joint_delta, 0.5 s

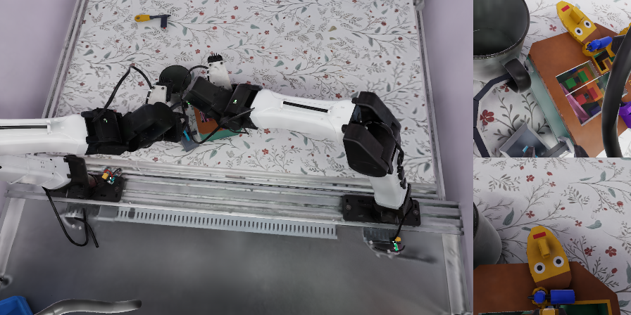R joints 70 123 97 -35 35 44, 262 52 111, 68 19 -71, 28 -96 2, 11. L joints -67 68 35 -19 -24 -55, 179 147 110, 60 -37 -71, -19 -93 32, 26. Camera -154 -21 854, 31 2 -95, 8 -100 1

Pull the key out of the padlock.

R480488483510466463489 L500500500500500500501
